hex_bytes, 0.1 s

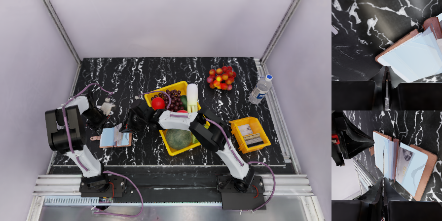R -222 897 419, -78 60 18, 61 79 4, 0. L -344 948 426, 18 98 1, 83 -14 -54, 0. Camera 963, -1 86 50, 100 1 0

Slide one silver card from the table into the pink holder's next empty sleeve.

800800800800800800FFF800800800800800800FFF
